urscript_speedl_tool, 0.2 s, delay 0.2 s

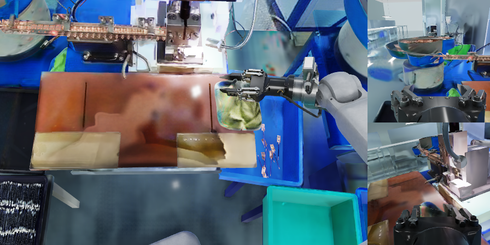R 162 778 453, -91 34 22, 29 15 95, 44. L -486 707 225, -6 26 96, 100 1 6, 88. Camera 866, 6 92 39, 100 -7 0

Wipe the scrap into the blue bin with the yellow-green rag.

speedl(in_tool([-0.019, 0.054, -0.120, -0.10, -0.02, -0.04]), a=5) # right
rq_move(146) # right
speedl(in_tool([0.000, 0.000, 0.000, 0.00, 0.00, 0.00]), a=5) # left
rq_move(0) # left
